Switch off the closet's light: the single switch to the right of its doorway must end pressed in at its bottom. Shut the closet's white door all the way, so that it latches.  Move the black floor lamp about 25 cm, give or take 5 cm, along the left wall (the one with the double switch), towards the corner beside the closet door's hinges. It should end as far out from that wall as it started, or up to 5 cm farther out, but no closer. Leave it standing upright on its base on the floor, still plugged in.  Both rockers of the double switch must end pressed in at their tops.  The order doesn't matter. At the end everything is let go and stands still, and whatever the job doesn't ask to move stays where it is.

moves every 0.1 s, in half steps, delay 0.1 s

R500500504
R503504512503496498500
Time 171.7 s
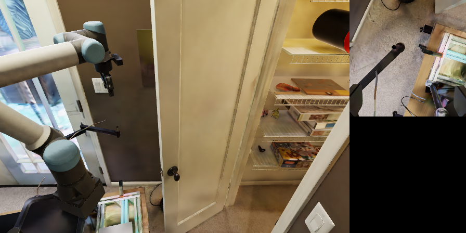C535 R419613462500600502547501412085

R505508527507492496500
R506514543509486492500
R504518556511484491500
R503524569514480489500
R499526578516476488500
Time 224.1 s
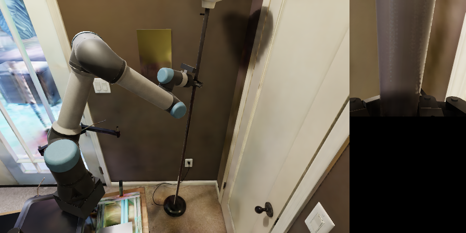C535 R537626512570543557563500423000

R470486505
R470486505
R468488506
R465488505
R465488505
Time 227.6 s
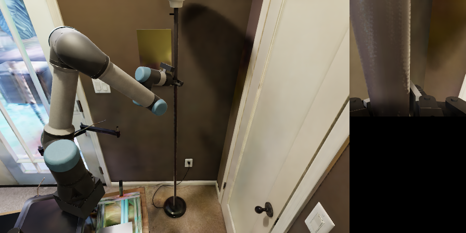C535 R510626516570544557563500422000

R497482502
R498482501
R498482501
R498486501
R498490501
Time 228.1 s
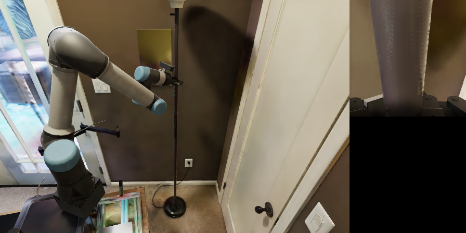C535 R509625516570543557563500422000

R500494500
hold
hold
hold
R500500500500500500540
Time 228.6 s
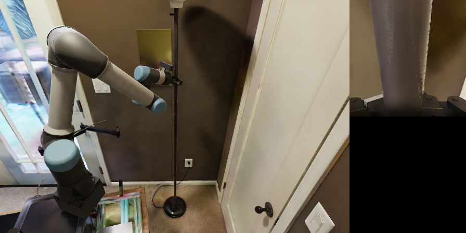C535 R509624517570542557563500423000

R500500500500500500540
R500500500500500500540
R500500500500500500540
R500500500500500500531
R500500500500500500518
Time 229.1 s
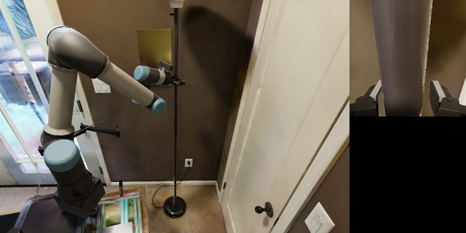C535 R509624517570542557563500423048

R500500500500500500505
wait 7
R495500496
R490500492
R486502490
R489504490
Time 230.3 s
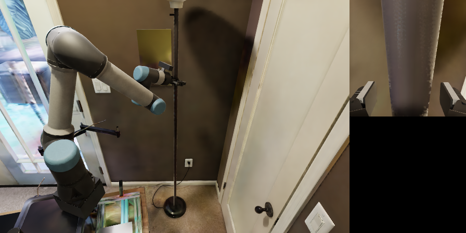C535 R508624516570542557563500423060

R489504490
R490504492
R489504490
R490504492
R490504492
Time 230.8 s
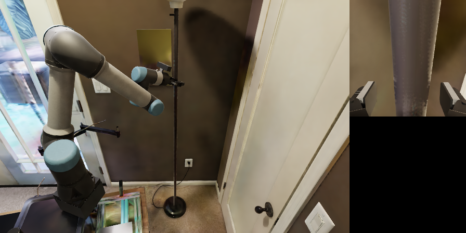C535 R506624514570542557563500423060

R491506494
R491506494
R491506494
R494504494
R495504496
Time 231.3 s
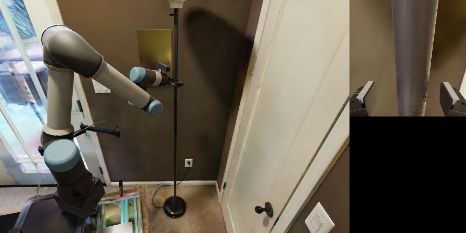C535 R504624513570542557563500423060

R495504496
R494506494
R494506494
R494504494
R494504494
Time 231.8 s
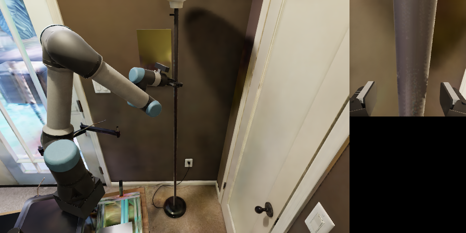C535 R504624512570542557563500423060

R494504494
R494506494
R495504496
R494506494
R495504496
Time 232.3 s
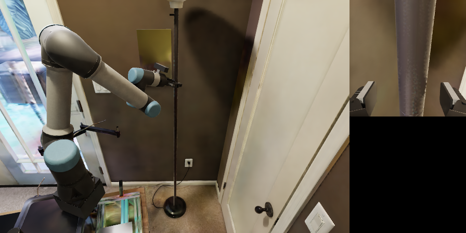C535 R503624512570542557563500423060

R495506496
R498504497
R499504498
R499504498
R499504498
R499504498
hold
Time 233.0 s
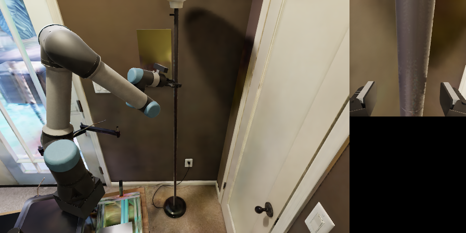C535 R502624511570542557563500423060

hold
R499502498500500500460
R498502497500500500460
R497500495500500500460
R499498494500500500460
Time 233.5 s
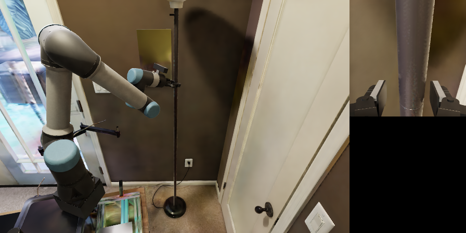C535 R502625511570542557563500423034

R499498494500500500474
R499498494500500500479
R498498497500500500479
R498496497500500500479
R498496497
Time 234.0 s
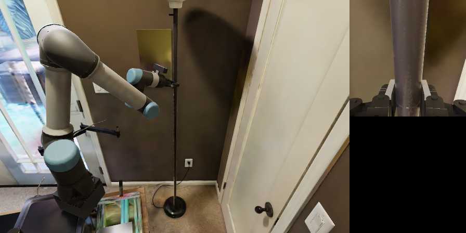C535 R501625510570543557563500422021

R497496495
R499494498
R501494497
R502494499
R502494499
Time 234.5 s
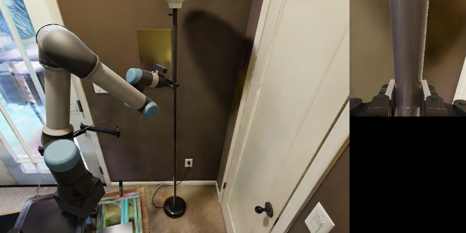C535 R501625509570543557563500422021

R501494502
R500494500
R500494500
R500494500
R501494502
R501494502
R501486502
R501476502
R501468502
R503458501
R503454501
R503450501504500495490
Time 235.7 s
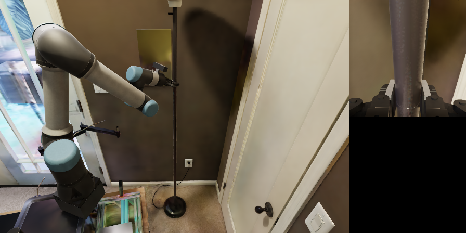C535 R501623509569545556563500422021

R502450503504500495490
R502450503504500495490
R502452503504500495490
R502454503504500495490
R502456503504500495490
